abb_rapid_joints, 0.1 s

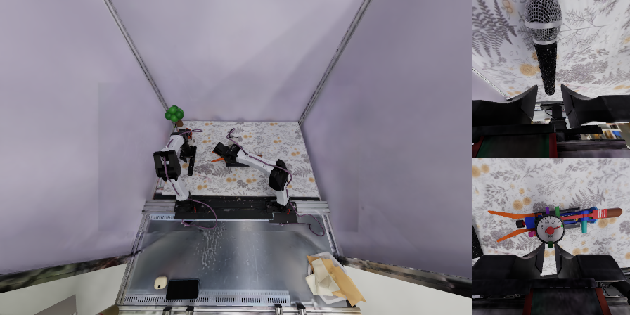R joints 58 113 104 -63 34 58, 285 24 159, 62 -7 -78, -9 -100 1, 25. L joints 6 108 82 -63 0 5, 316 342 68, 2 -1 -100, 1 -100 1, 53. Camera -175 -4 972, 50 0 -87, 1 -100 0
T_ROB_R: MoveAbsJ [58.2,112.9,104.2,-62.9,34.1,57.6], vmax, fine, tool0;
T_ROB_R: g_MoveTo 24.6;
T_ROB_L: MoveAbsJ [5.7,107.9,81.6,-62.9,0.4,5.0], vmax, fine, tool0;
T_ROB_L: g_MoveTo 52.7;

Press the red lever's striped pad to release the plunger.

T_ROB_R: MoveAbsJ [59.3,111.2,108.3,-67.8,34.3,57.6], vmax, fine, tool0;
T_ROB_R: g_MoveTo 24.5;
T_ROB_L: g_MoveTo 53.0;
